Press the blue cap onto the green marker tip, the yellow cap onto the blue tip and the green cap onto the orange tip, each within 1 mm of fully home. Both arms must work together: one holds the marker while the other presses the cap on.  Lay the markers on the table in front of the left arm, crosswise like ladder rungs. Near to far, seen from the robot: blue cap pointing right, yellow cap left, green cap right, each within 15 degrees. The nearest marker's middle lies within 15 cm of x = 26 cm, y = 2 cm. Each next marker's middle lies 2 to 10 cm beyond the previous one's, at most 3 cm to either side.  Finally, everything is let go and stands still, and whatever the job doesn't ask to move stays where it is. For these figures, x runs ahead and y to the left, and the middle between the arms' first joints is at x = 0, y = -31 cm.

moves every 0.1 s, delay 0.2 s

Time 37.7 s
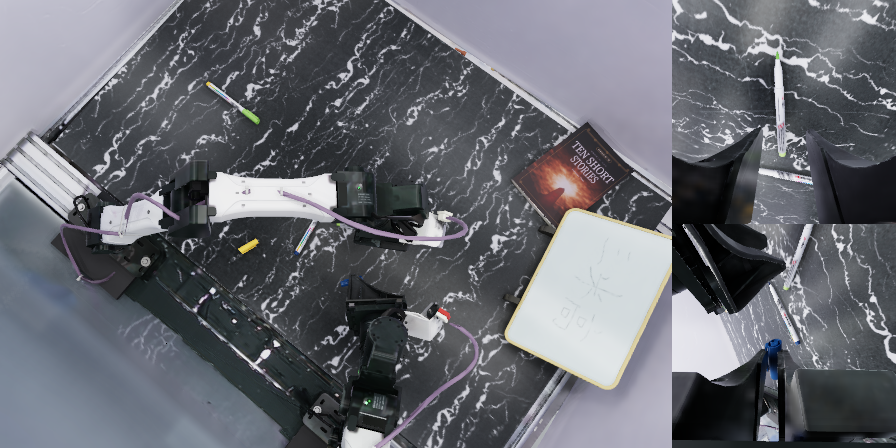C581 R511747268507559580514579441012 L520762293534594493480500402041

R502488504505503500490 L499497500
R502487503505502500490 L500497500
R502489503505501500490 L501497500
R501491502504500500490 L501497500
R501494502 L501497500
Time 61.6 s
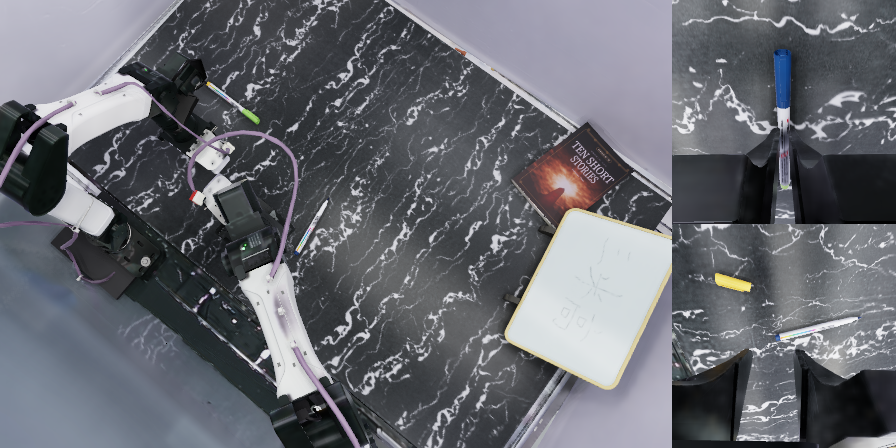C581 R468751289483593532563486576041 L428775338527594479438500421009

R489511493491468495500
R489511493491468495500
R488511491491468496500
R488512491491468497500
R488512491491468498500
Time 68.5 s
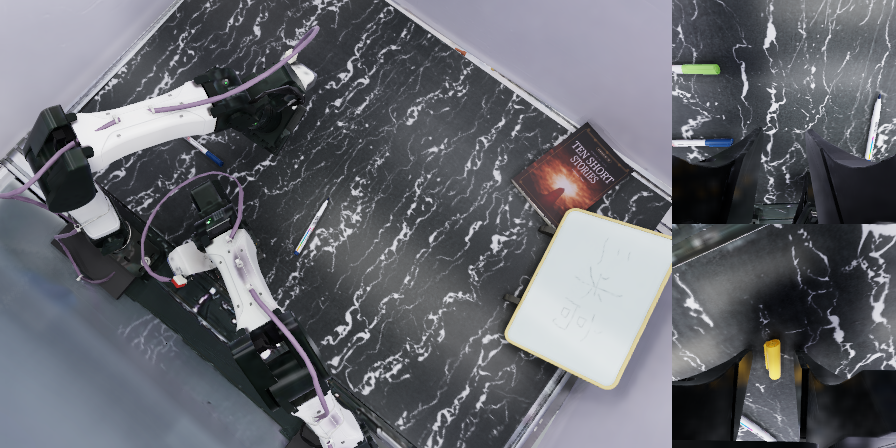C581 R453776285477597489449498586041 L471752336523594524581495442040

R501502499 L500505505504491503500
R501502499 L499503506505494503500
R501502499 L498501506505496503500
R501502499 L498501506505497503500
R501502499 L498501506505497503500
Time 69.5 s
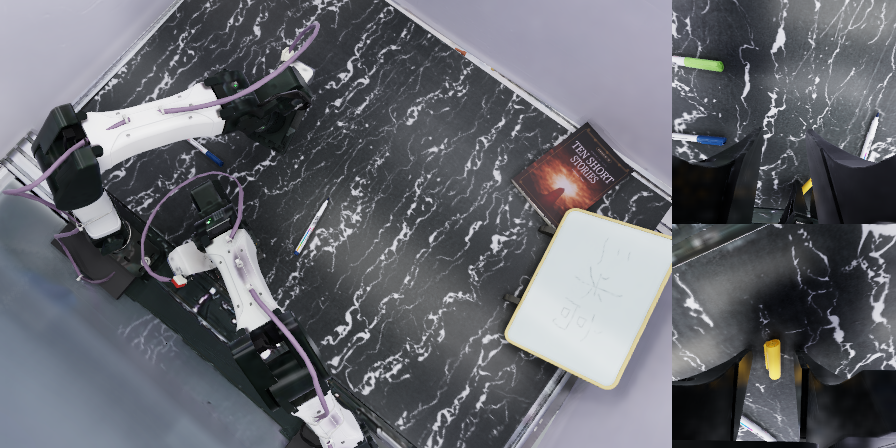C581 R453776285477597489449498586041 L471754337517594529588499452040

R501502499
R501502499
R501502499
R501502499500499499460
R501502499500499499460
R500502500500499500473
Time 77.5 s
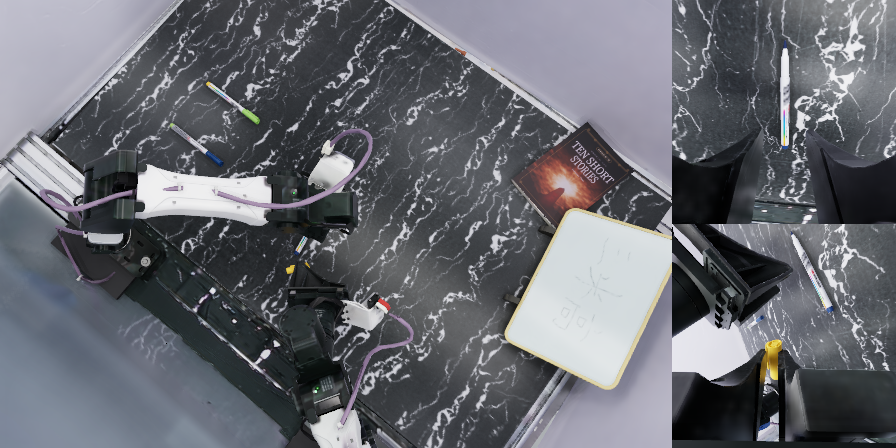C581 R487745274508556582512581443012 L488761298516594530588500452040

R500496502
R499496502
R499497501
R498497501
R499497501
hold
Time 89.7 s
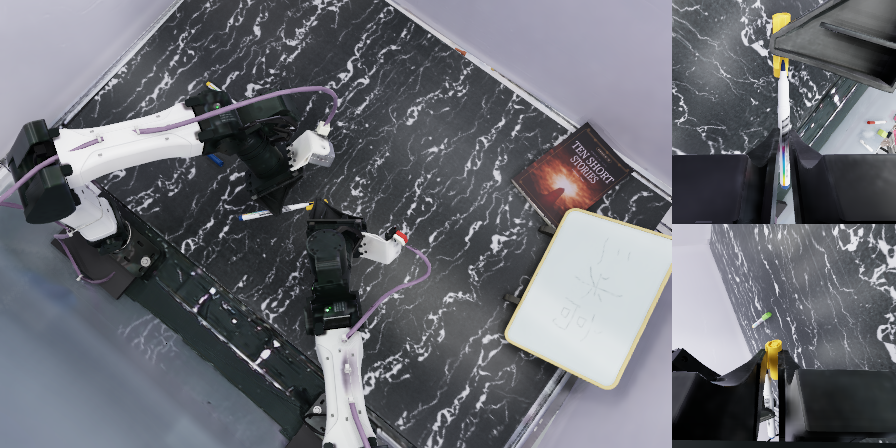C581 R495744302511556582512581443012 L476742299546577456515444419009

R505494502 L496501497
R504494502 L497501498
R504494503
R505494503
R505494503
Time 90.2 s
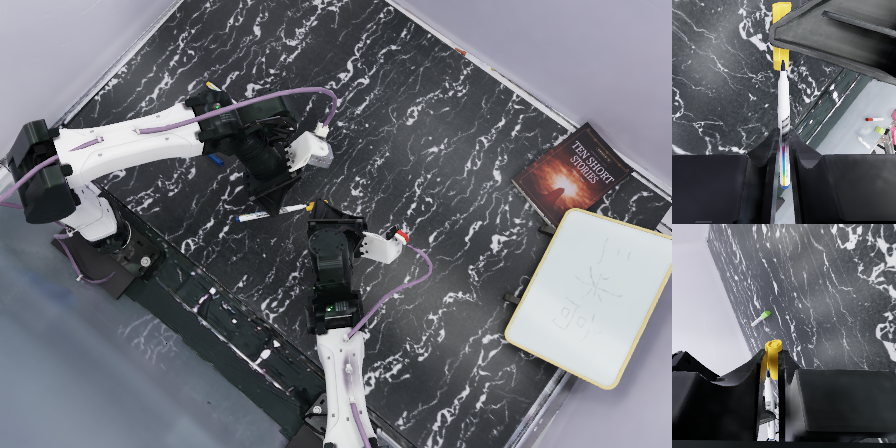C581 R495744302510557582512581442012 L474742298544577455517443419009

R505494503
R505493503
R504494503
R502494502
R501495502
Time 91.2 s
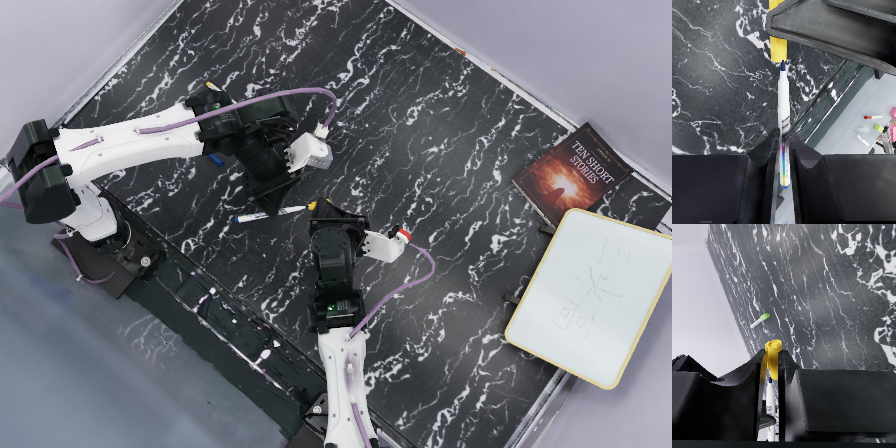C581 R497743302511557582513581442012 L474742297544577454516442420009

R500496501
R500496501
R500496501
R500496501
R499497501
R499497501
R499497501
R499497501
R499498501
R499498501
R499498501
R502498502
R505498502
R506498503
R505495502
R503494502
R501504497497499500490 L499498498
R501515494493499499490 L499497498
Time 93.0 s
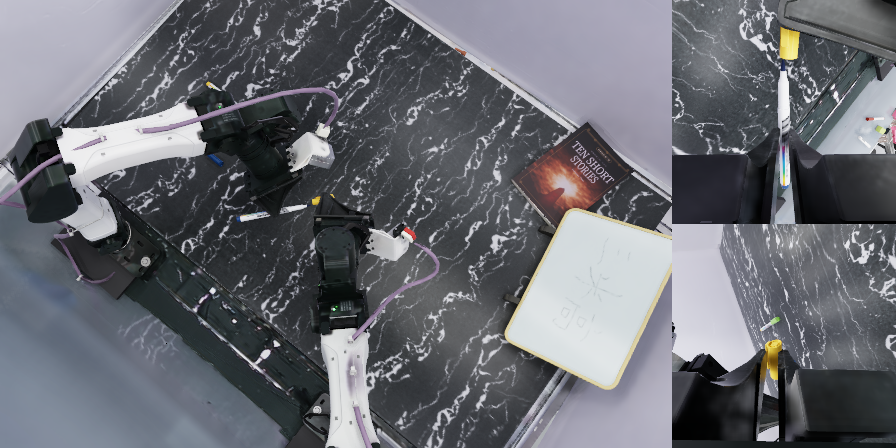C581 R498739304512552585512584447012 L475743298544578454516443419009

R501521493492499499490 L499497498
R501522492491499499490 L499497499
R501522492491499499490 L499497498
R502522492491499499490 L499496498
R502522492492499499490 L500497499
R501520493493499499490 L500497499
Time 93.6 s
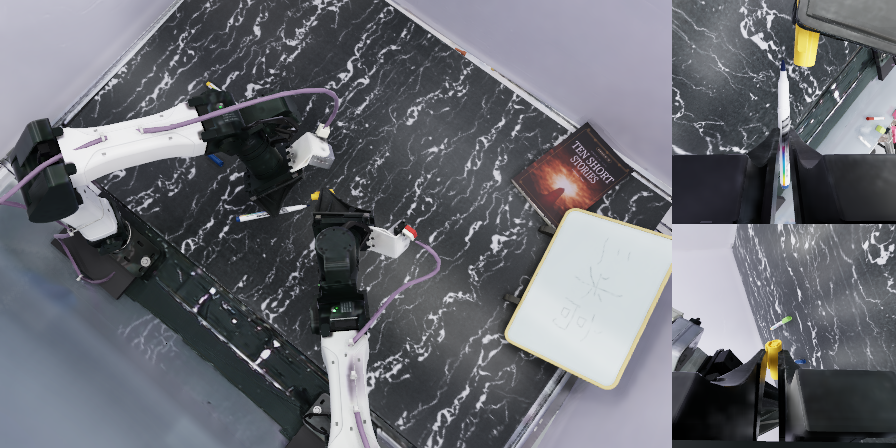C581 R498736305511550586512585449012 L474743298543578454517443419009

R500517495494499499490 L500497499
R500515496495499499490 L500497499
R500513497496500499490 L500497499
R500507498 L500497499
R501503499 L500497499
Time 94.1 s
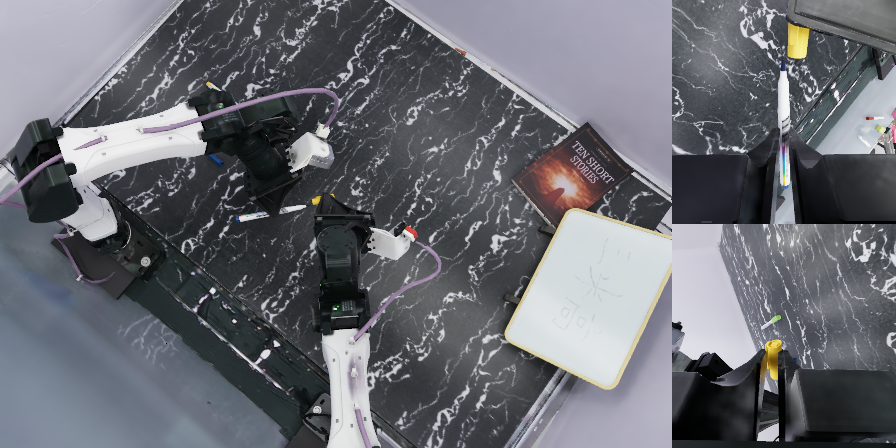C581 R498740304511554583512582445012 L474743298543578454517443419009

L500497499
hold
hold
hold
hold
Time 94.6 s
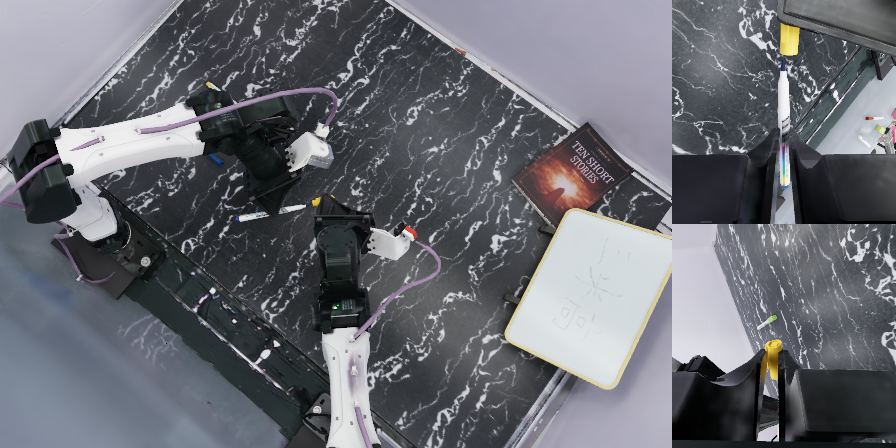C581 R498740303511555583512582444012 L474742298544578454516443419009

hold
hold
hold
hold
R501498501
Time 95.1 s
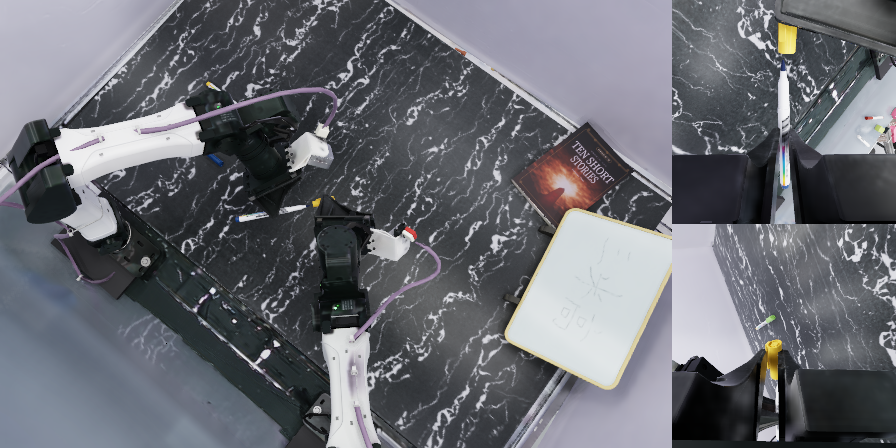C581 R499741303511556582512581443012 L474742298544577454516443420009

R501501501
R501504500
R501504500
R501503500
R501499502
R501497503
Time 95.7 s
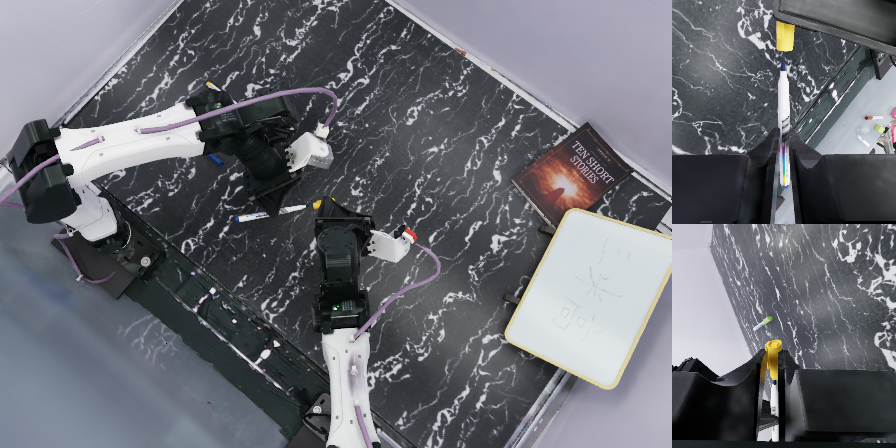C581 R499743303511556582512581442012 L474742298544577454516443420009

R501497502
R501497502
R501498502
R500498502
R500499501
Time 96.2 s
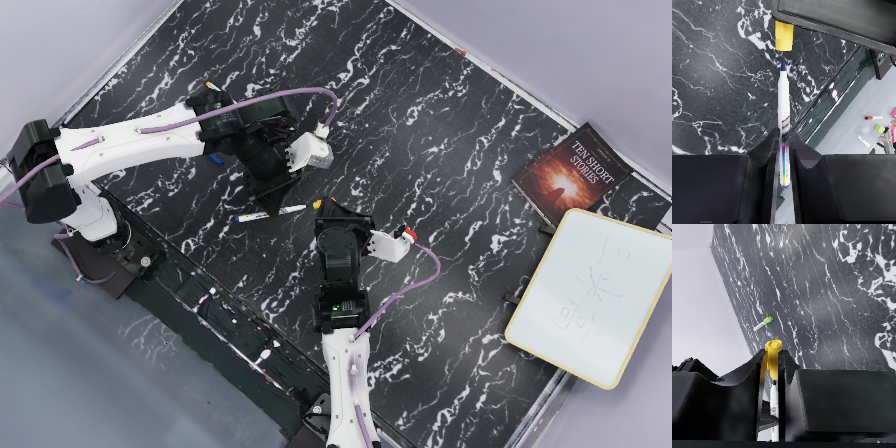C581 R499742303511556582512581443012 L474742298544577454516443420009

hold
R498499500500499500490
R496499500
R493499499500498500490
R490499499500497500490
R491499499
R489499498500497500490
R486499498500496500490
R486499498500496500490
R485499497500497500490
R484499497
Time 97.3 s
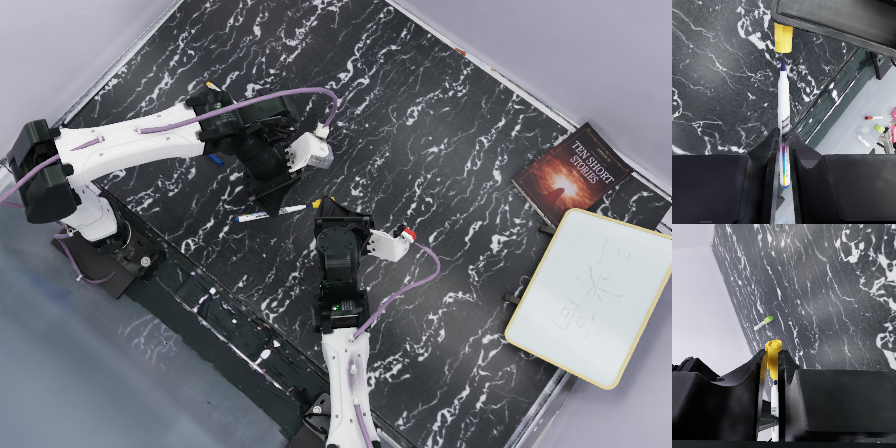C581 R498742303511555582513581443012 L474742298544577454516443420009

R484499497
R485499496
R486499496500501501490
R487499496
R486499496500503502490
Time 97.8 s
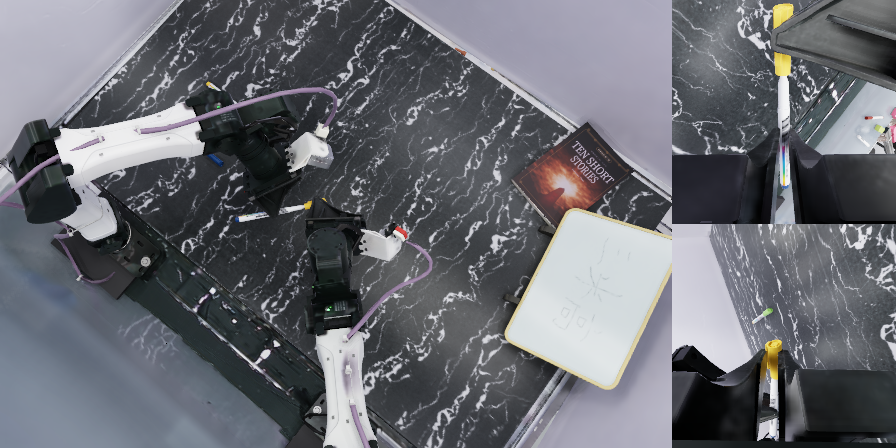C581 R494742303509555583516581444012 L474742298544577454516443420009

R486499495500503502490
R485500495499503503490 L502500500
R484500495499502503490 L502500501
R484500495499501503490 L502500500
R486499495 L502500500
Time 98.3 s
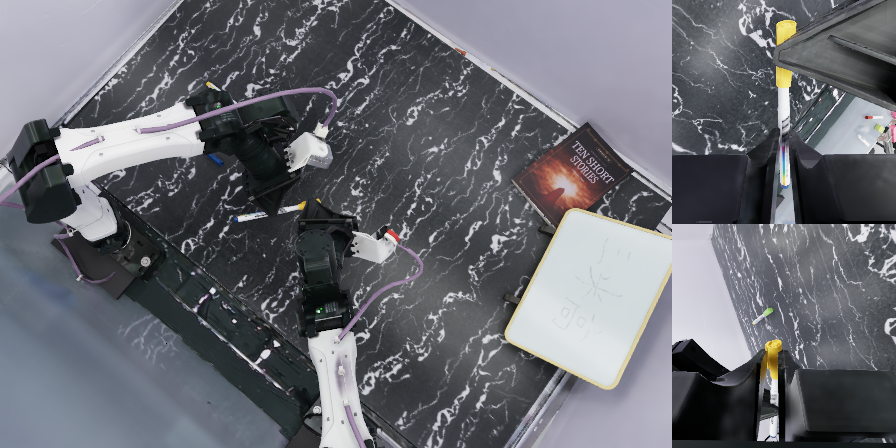C581 R492742302512555583515582444012 L474742298543578454517443419009

R484499495 L502500500
R481499495499499503490 L502500500
R500500500500500500490 L502500500
R500500500 L502500500
L502500500
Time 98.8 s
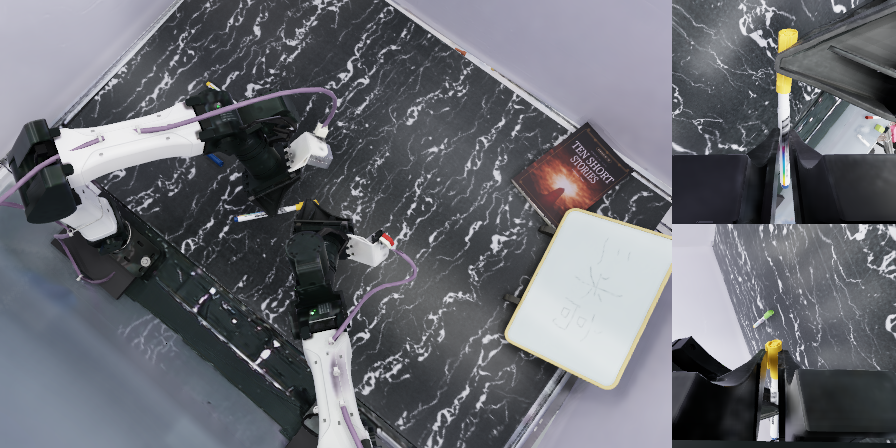C581 R491742302516554583514582444012 L474742298543578454517443419009

R496500499
R495501499
R494501499
R483501497499495503490 L511496504501500496492
R473500495499492504490 L520493508503500492492
R474500495499493504490 L521492508503500492492
R467500494499490506490 L528489512505500488492
R461500493499487507490 L534487514506500485492
R457500492498485508490 L538485516507500483492
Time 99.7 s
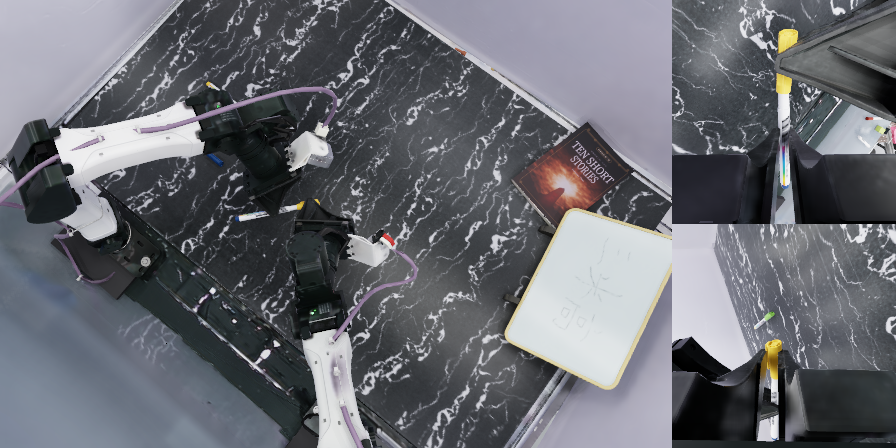C581 R491742302517553583514582444012 L474742298544578455517443419009

R457500492498485508490 L538485516507500483492
R453499491498483509490 L541483518508499481492
R450499490498482510490 L544482519508499480492
R448499489498481510490 L546481520509499478492
R445499488498480511490 L549479521510499477492
R443499488498479511490 L551478522510499476492
R440499487498478512490 L553477523511499475492
R439499487497477512490 L554476524511499474492
R439499487497477512490 L554476524511499475492
R439499487497477512490 L554476524511499475492
R439499487497477512490 L554476524511499475492
R439499487497477512490 L553476524511499475492
R439499487497477512490 L553476524511499475492
R439499487497477512490 L553476524511499475492
R439499487497477512490 L553476524511499475492
R439499487497477512490 L553476524511499475492
R439499487497477512490 L553476524511499475492
R439499487497477512490 L553476524511499475492
R453500490498483509490 L541483518508499481492
R466500494498489507490 L529489513505499488492
R466500493498489507490 L529489513506499487492
R470500494499490506490 L525491511505500489492
R474501495499492505490 L521492509504500492492
R465500493498488507490 L529489513506499487492
R458500492498485508490 L536486516507499484492
R452499490498483509490 L541483518508499481492
R449500490498482510490 L544482520509499480492
R446499489498480511490 L547480521510499478492
R443499488498479511490 L550478523510499477492
R440499487497478512490 L552477524511499475492
R438499486497477512490 L554476525511499474492
R435498485497476513490 L557474526512499473492
R432498485497474514490 L559473527513499472492
R432498484497474514490 L560472527513499471492
R432498484497474514490 L559473527513499471492
R432498484497474514490 L559473527513499471492
R432498484497474514490 L559473527513499472492
R437499484497476512490 L554474526512499474492
R437500484496476512490 L554474526512499474492
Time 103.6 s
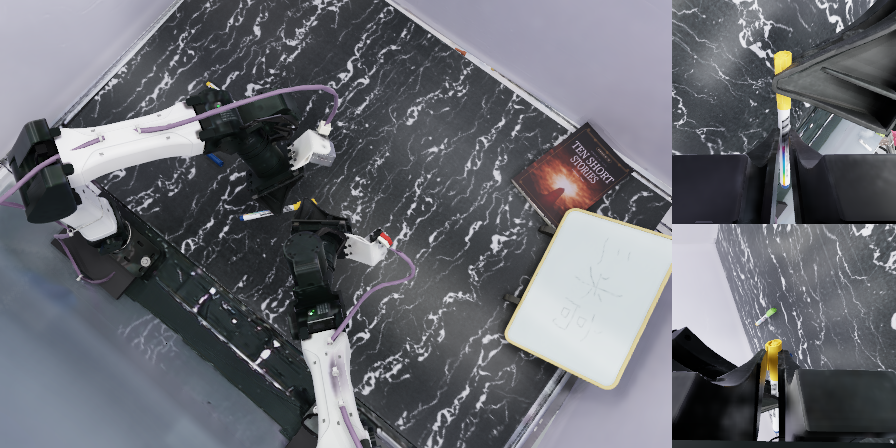C581 R490741302515553583514582445012 L476742299546576455515443419009

R437499484496476512490 L554474526512499474492
R437499484496476512490 L554474525512499474492
R437500484496476512490 L554474525512499475492
R437500484496476512490 L554474525512499475492
R437499484496476512490 L553474525512499474492
R437499484496476512490 L554474526512499474492
R437499484497476512490 L554474526512499474492
R447500486497480510490 L545479521510499479492
R457501488497484508490 L536483517508499484492
R471501492498490506490 L523488511505499490492
R485502495498495503490 L510494506503499496492
R492502496498498501490 L504497503501500500492
R498502498499502500490 L498500500500500504492
R499502498 L497500500500500503492
R499503498 L496500500500500503492
R500503498499501500521 L495500499500500503492
R501503498499501500521 L494500499500500503492
R504502498499501500519 L491500499500500503492
R506501497 L489501499500499503492
R510494488 L486501498500499503492
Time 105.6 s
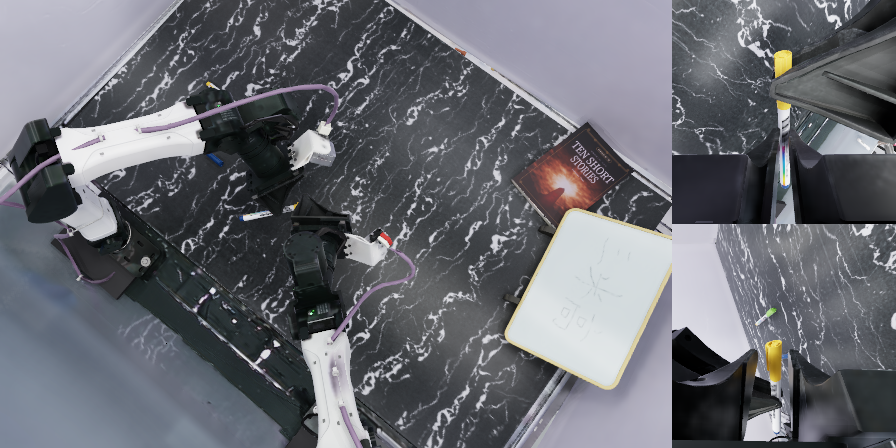C581 R490742302515553583514582445031 L476741298546576454515442420009

R513488479 L483502497501500504492
R517480472 L481502499501495507492
R517474468 L479503502501490510492
R521476467498500499508 L476507507500485514492
R526482464496500498508 L474509514501481517492
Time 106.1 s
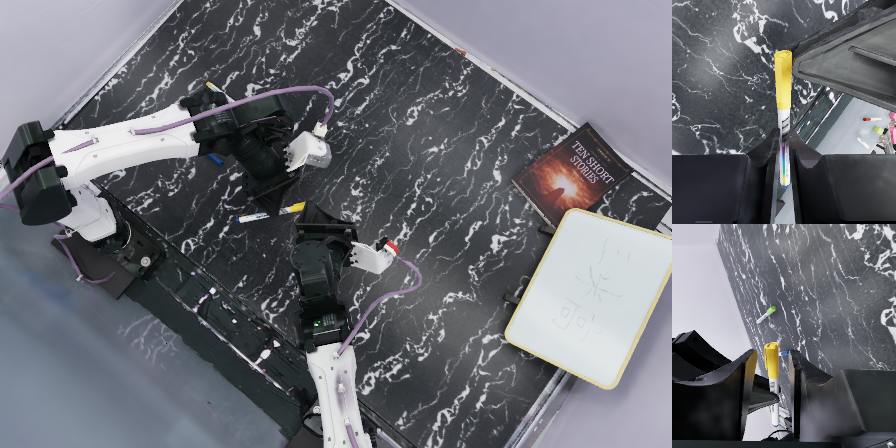C581 R493738298514552584514583446032 L474741297547575454515442420009

R524491469494500498506 L476511516502482517492
R521496472494499498500 L473513520502480519492
R517499475494499499500 L471514521502478520492
R512502481494499499500 L469515525502475522492
R506503486495499499500 L468516527503474522492
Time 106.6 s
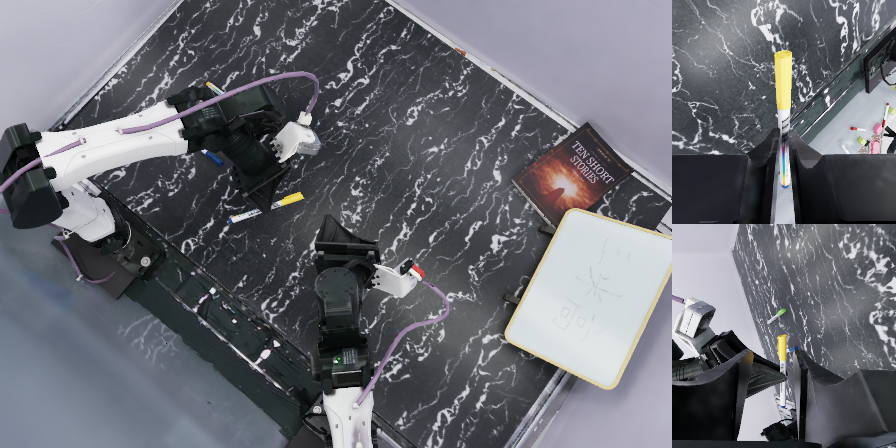C581 R501728289515550585513584448039 L470741300546579460534442426009

R501505491496499499500 L468516527503473523492
R500505493497499499500 L467517526503473523492
R501503494 L467516527503473522492
R501503495 L467516527503473522492
R501502495 L467516527503472522492
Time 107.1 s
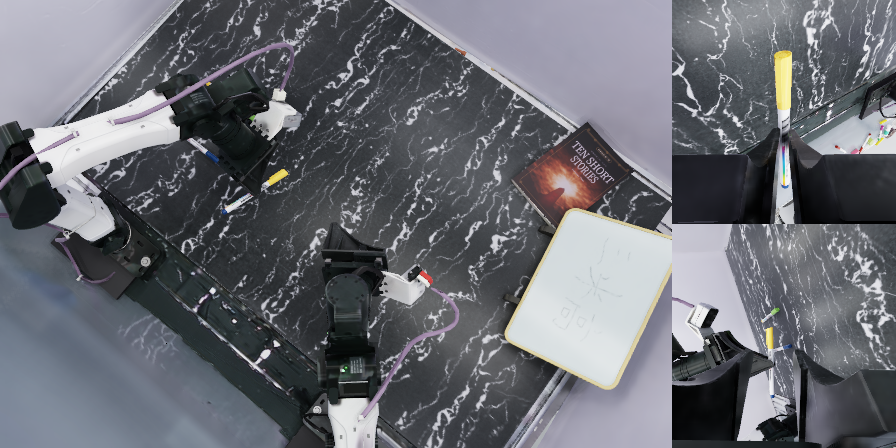C581 R503728286515553584514583446039 L464744309542586472563450440009

R502501497 L467516526503472521492
R502501498 L467517525503472521492
L467518525503472521492
L467517526503472521492
L467517526503472521492
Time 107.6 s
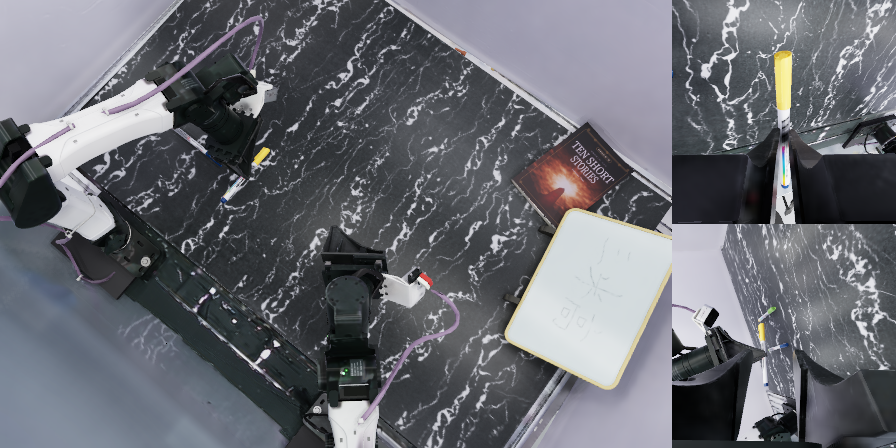C581 R503728284515554583515582444039 L458748319535592485585462463009

L466519526503471521492
L466521525503471521492
L466523524503471522492
L467523524503471522492
L467524525503471521492
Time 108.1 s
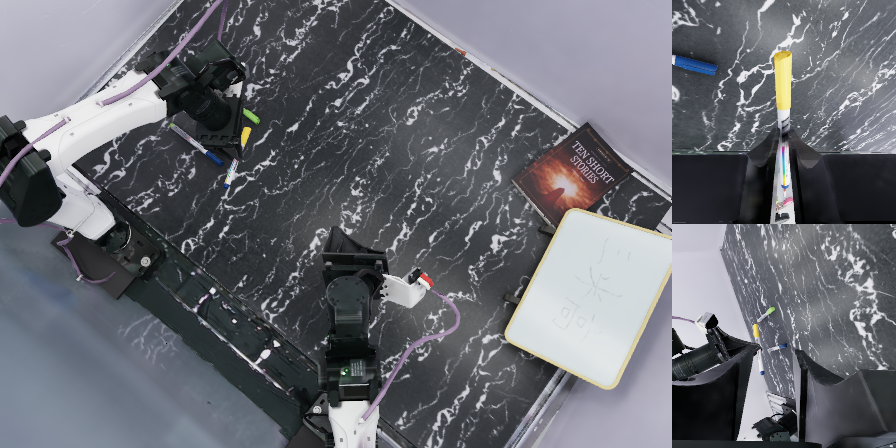C581 R504729284515554583515582444039 L453750328527596497596473491009

L467525526503470521492
L467525526504470520492
L467526526505471520492
L468526526506471520492
L468526526506471520492
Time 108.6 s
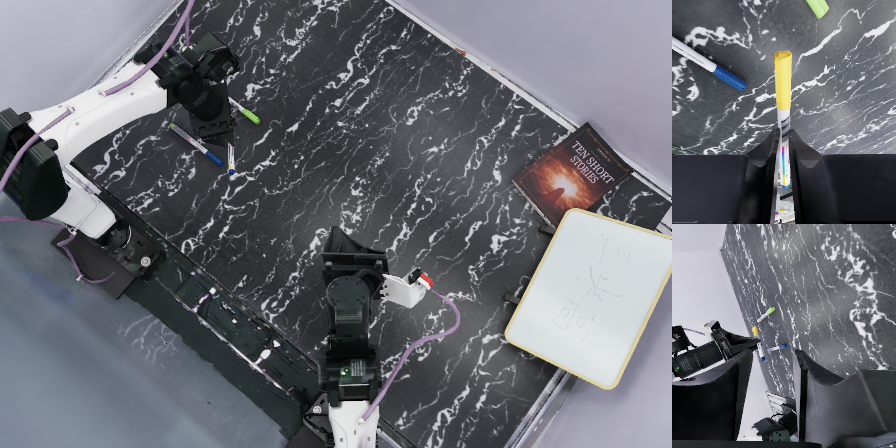C581 R504729284515554583515582444039 L448755337514599506596485522009

L469527526507470519492
L468527525508470519492
L468529524509471519492
L469528523509472519492
L472524518507478517492
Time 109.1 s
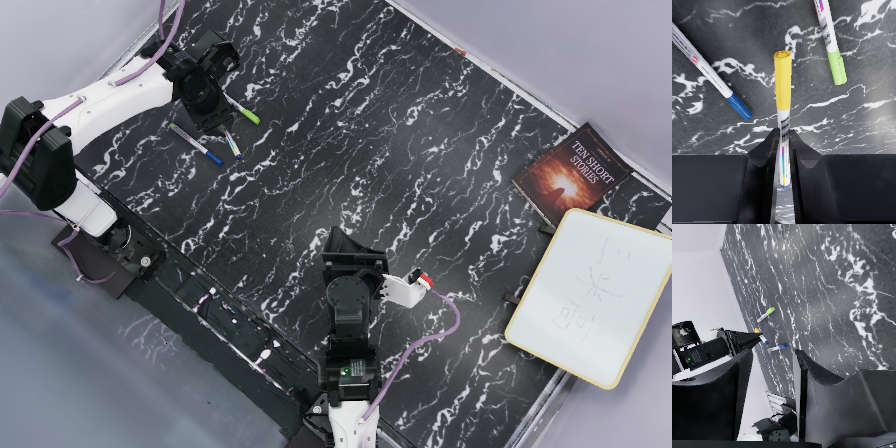C581 R504729284515554583515582444039 L444761345500599513586493551009

L473522515507480516492
L473519512507482515492
L473519510506483516492
L474517508505487515492
L475516506504489515492
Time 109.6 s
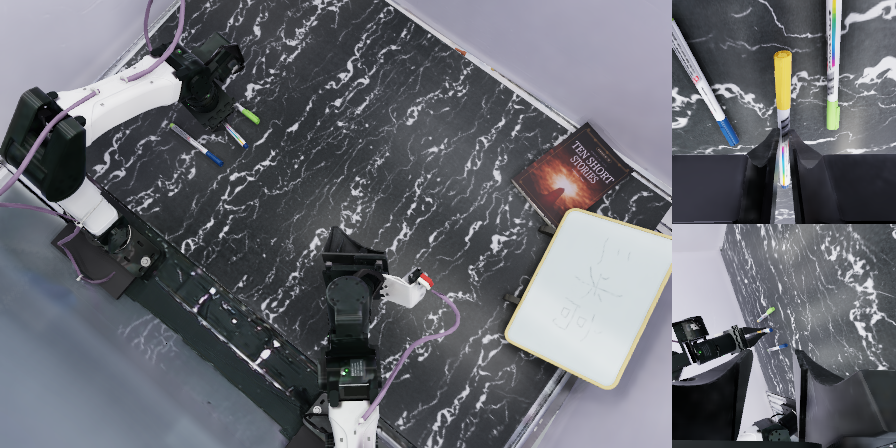C581 R504729284515554583515582444039 L441767350490598518572495569009

L476516505504491514492
L476516503503492514492
L477516502503494514492
L477515501502495514492
L477513501502496513492
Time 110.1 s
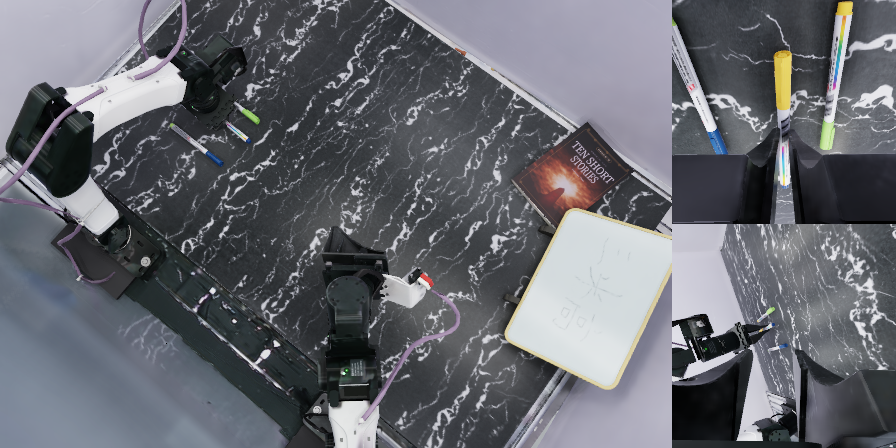C581 R504729284515554583515582444039 L441770352486597519564494577009

L477512500501497513492
L477511499501498513492
L477510499501499513492
L477510499501499513492
L477509499501499513492
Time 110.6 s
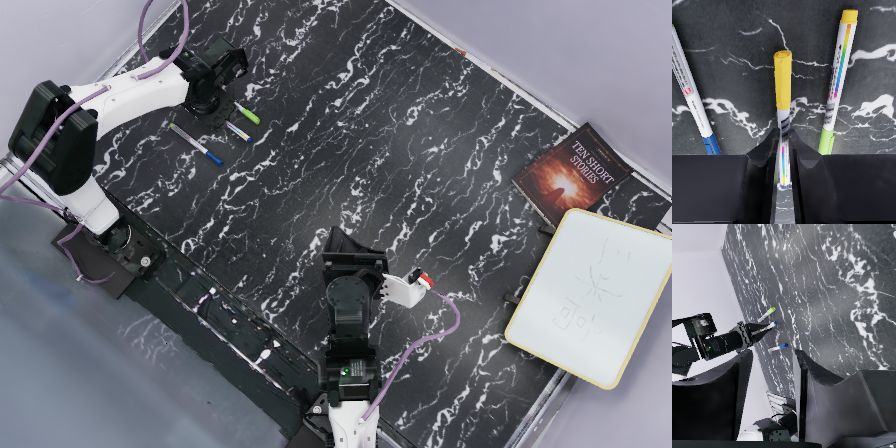C581 R504728284515554583515582444039 L440772352485597520562494579009

L477509499501499513492
L479507499501499512492
L482504500501499510492
L487501500501500507492
L491499500501500505492
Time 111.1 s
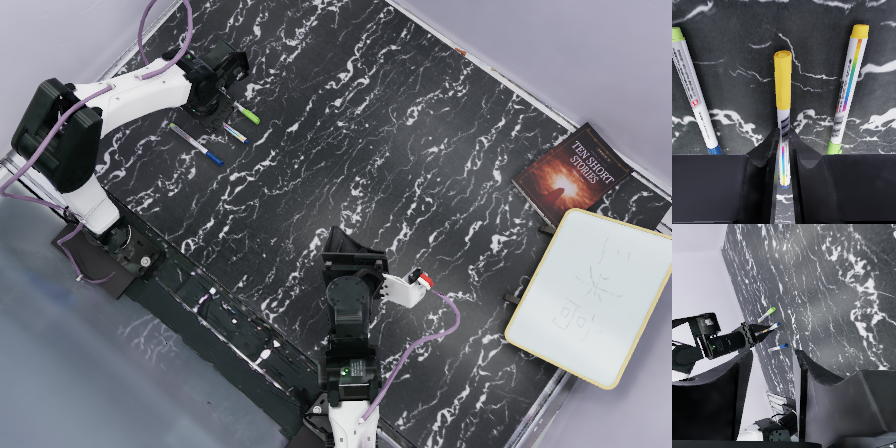C581 R504728284515554583515582444039 L438774352479596520561497579009

L495499499
L498499499
hold
hold
hold
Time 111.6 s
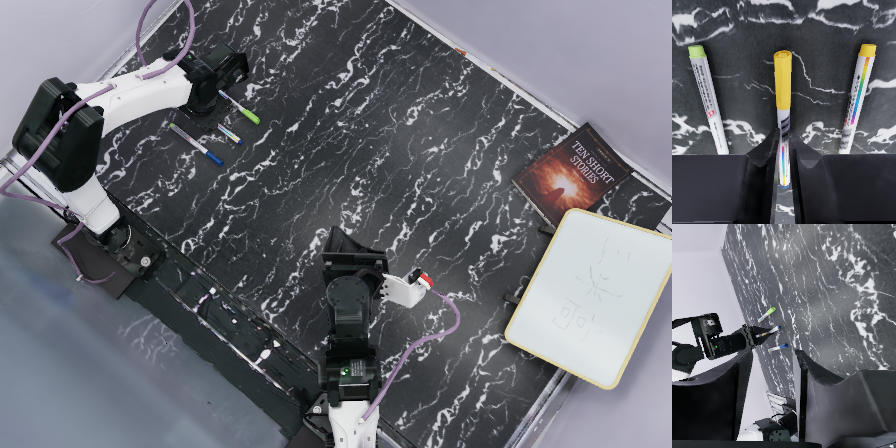C581 R504728284515554583515582444039 L435774352473594521561500579009

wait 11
L502500500500500499522
L501500500499500499522
L501500500500500499520
hold
hold
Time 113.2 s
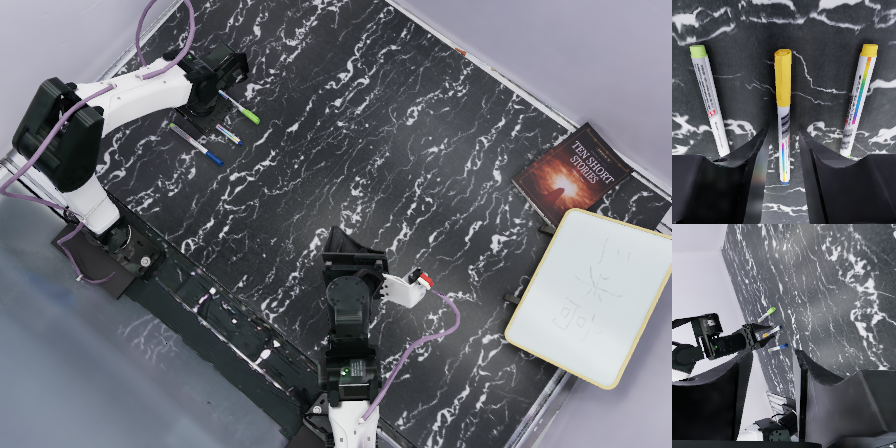C581 R504728284515554583515582444039 L435774352473594521561500579029

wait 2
L501487501
L501475500
L501455500
L502437500
L502428497501500499507
L500429492500500500507
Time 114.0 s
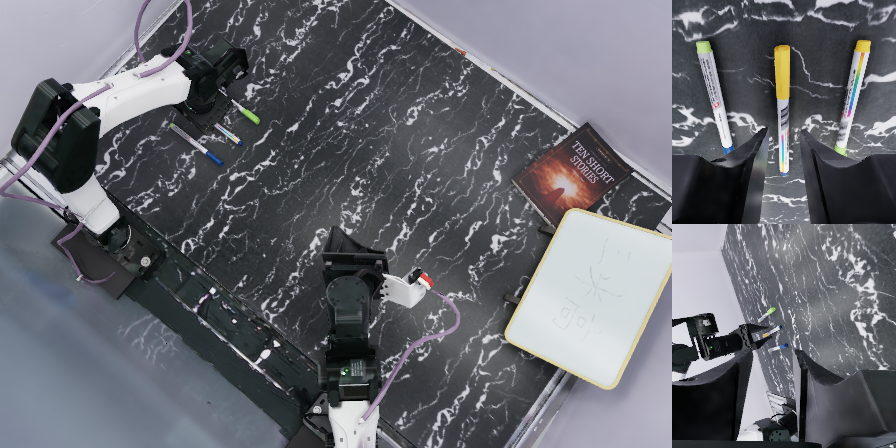C581 R504728284515554583515582444039 L435769353474594520561500579029

L497443486497500502509
L496455484496501503500
L494472485496501504500
L494483488497501503500
L496491490498500502500
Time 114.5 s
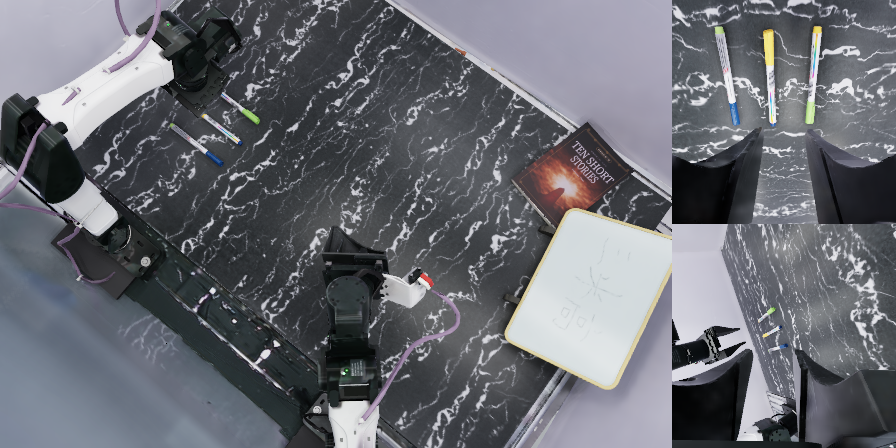C581 R504728284515554583515582444039 L437747354476594523561496579040

L498492493
L500492495
L501492496
L501492498
L501493499
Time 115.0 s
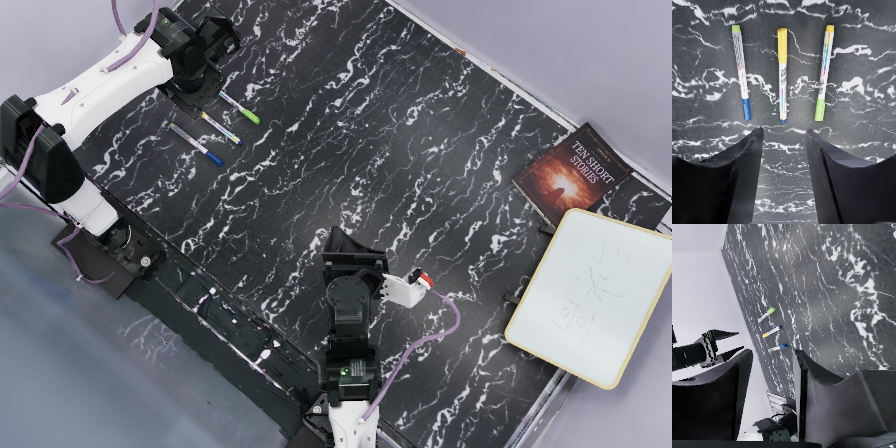C581 R504728284515554583515582444039 L436746352473594519561501580040

L500495500
L500498500
hold
hold
hold
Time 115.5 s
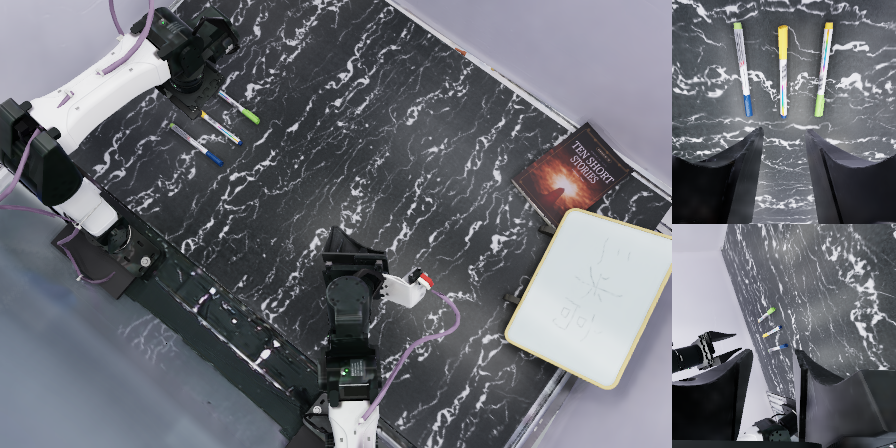C581 R504728284515554583515582444039 L436744351474594520561499579040

hold
hold
hold
hold
hold
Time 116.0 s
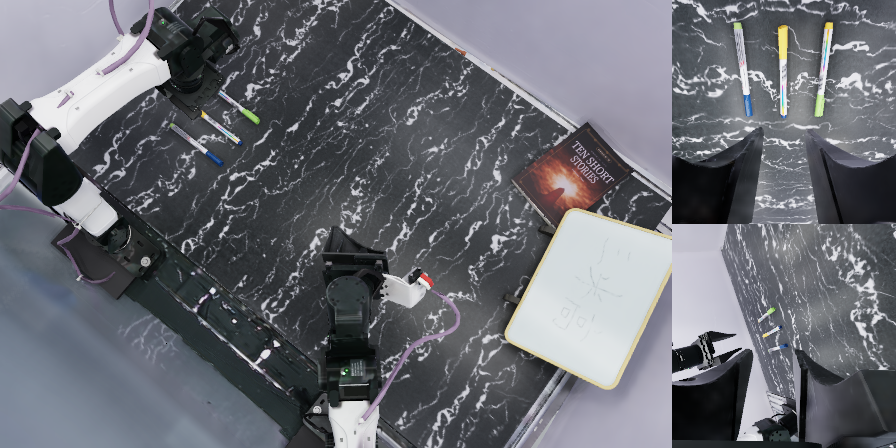C581 R504728284515554583515582444039 L436744351474594520561499579040

hold
hold
hold
hold
hold
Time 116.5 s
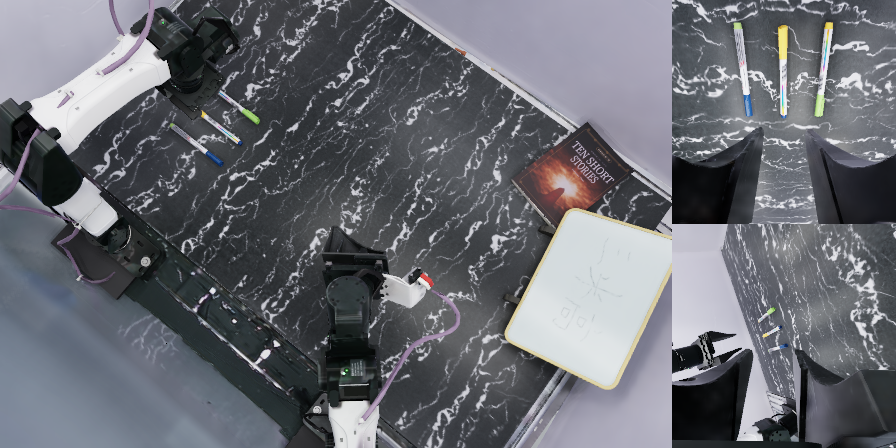C581 R504728284515554583515582444039 L436744351474594520561499579040

hold
hold
hold
hold
hold
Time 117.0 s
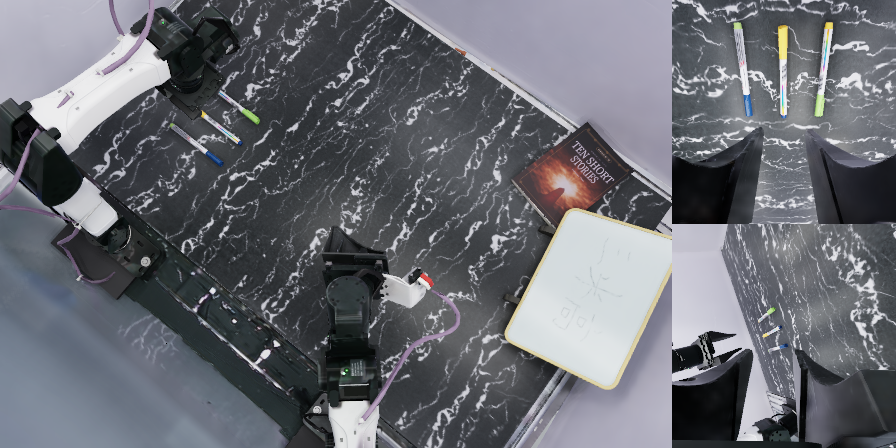C581 R504728284515554583515582444039 L436744351474594521561499579040

done
